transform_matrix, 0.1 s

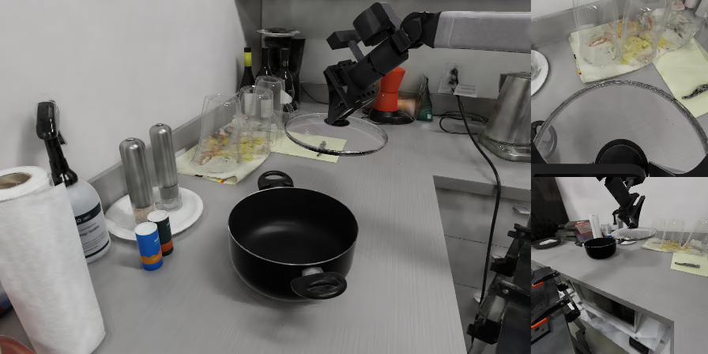R 532 -243 227, 67 -30 -69, -41 -91 -1, 57. Camera 451 533 475, 28 -83 -48, -95 -33 1
matrix: 0.622 -0.412 0.665 0.532 -0.288 -0.911 -0.295 -0.243 0.728 -0.008 -0.686 0.227; gripper: 0.057

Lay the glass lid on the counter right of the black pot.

matrix: 0.636 -0.458 0.621 0.529 -0.332 -0.889 -0.316 -0.272 0.696 -0.006 -0.718 0.174; gripper: 0.016
